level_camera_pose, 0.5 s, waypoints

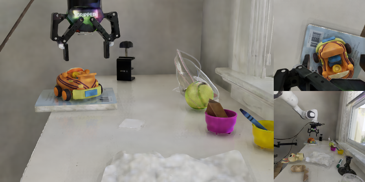R -112 111 768, 1 100 2, -93 1 -37, 88. Camera 220, 0 23 97, 100 0 0
R472528442501600502407501463088

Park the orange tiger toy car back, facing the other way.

R468527449500600499423499437088
